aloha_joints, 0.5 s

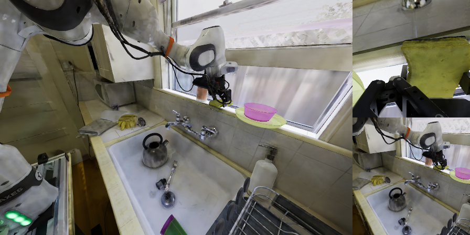R joints -3 36 -12 -78 9 137 -3, 801 -174 285, 36 -9 -93, 25 97 1, 69. Camera 238 -462 500, 58 67 -46, 76 -65 1
[-0.049, 0.631, -0.217, -1.367, 0.164, 2.385, -0.053, 0.78]

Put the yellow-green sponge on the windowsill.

[-0.049, 0.631, -0.217, -1.367, 0.164, 2.385, -0.053, 1.00]
